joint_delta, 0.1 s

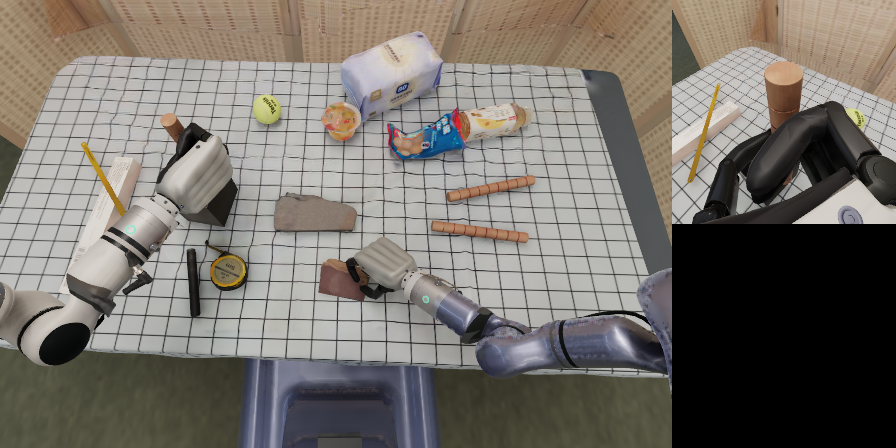R joints 44 -99 3 -83 -70 43 -7, 294 -36 7, -33 51 -80, 83 56 2, 10, tips -5 96 111, -20 107 139, -22 77 84, -37 81 73, -51 82 59. L joints -61 -66 19 -111 60 83 100, 459 246 248, 71 45 -54, 55 -84 1, 22, tips -4 93 120, 16 115 145, 16 79 82, 31 83 70, 47 86 60. Camera 142 7 739, 36 1 -93, 1 -100 -1

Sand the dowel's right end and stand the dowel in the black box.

R501500499500505497497501i500500500 L496513492520467481480478t500500500i500500500
